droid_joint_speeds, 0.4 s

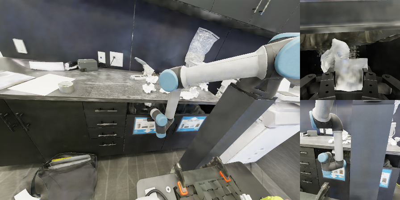R joints -137 30 65 -255 -125 196, 411 376 -131, 95 11 -29, -9 99 8, 33. Camera -331 623 431, 80 -27 -53, -21 -96 18

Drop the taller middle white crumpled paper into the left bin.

[-0.01, 0.00, -0.01, 0.02, -0.01, 0.01, 1.00]
